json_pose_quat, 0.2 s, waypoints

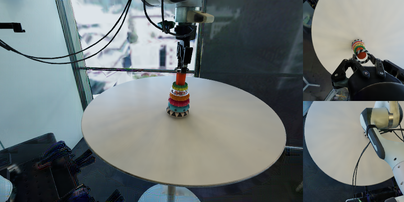R 688 -17 210, -2 4 -100, 58 81 2, 61. Camera 190 -439 394, 55 70 -46, 78 -63 -2
{"arm": {"position": [0.688, -0.017, 0.210], "rotation": [0.014, -0.304, -0.952, -0.015], "gripper": 0.061}}

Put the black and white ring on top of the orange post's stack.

{"arm": {"position": [0.687, -0.016, 0.199], "rotation": [0.012, -0.303, -0.953, -0.014], "gripper": 0.042}}
